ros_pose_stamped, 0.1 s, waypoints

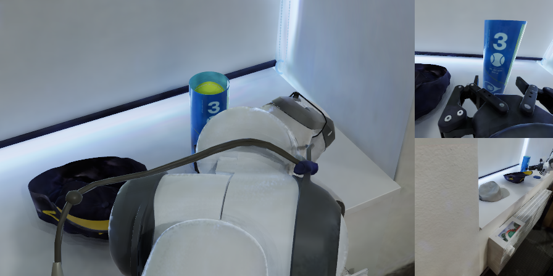R 807 -332 90, 95 18 -25, 19 -98 1, 88. Camera -123 -2 919, 73 -24 -64, -32 -95 0
pose: {position: {x: 0.8073, y: -0.3318, z: 0.0903}, orientation: {x: -0.786, y: -0.076, z: -0.611, w: 0.055}}
gripper: {position: 0.0876}

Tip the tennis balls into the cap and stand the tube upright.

pose: {position: {x: 0.8387, y: -0.3307, z: 0.0764}, orientation: {x: -0.793, y: -0.065, z: -0.604, w: 0.051}}
